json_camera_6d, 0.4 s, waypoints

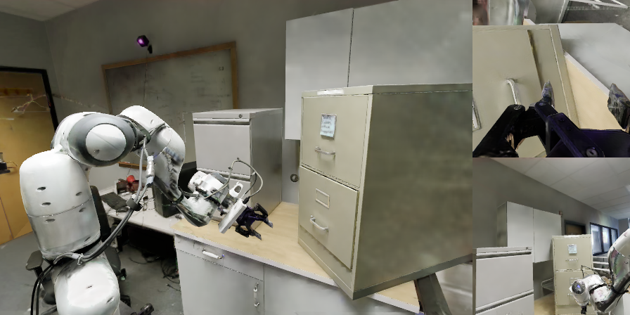R 113 283 886, 80 59 10, -60 76 26, 64. Camera 744, -4 -97 -24
{"arm": {"position": [0.113, 0.283, 0.886], "rotation": [-0.075, 0.268, -0.961, -0.598, 0.759, 0.258], "gripper": 0.064}}

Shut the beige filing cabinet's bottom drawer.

{"arm": {"position": [0.238, 0.277, 0.940], "rotation": [0.188, 0.262, -0.947, -0.295, 0.934, 0.201], "gripper": 0.058}}
